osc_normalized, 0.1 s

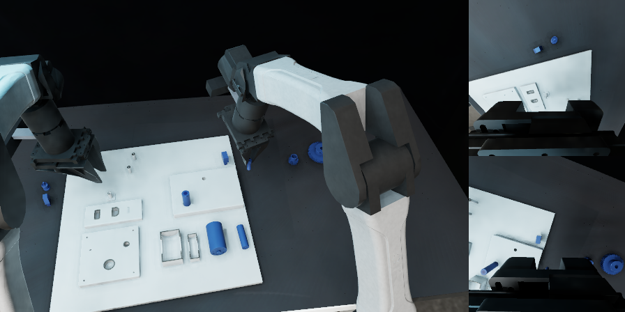R 406 -110 75, 28 10 -96, 32 -95 0, 10. L 399 195 94, -2 -10 -100, 98 -21 0, 27. Camera -115 0 707, 64 -10 -76, -15 -99 0

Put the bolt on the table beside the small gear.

[-0.003, -0.054, -0.003, 0.000, -0.003, -0.035, 1.00, 0.000, 0.000, 0.000, 0.000, 0.000, 0.000, 0.28]
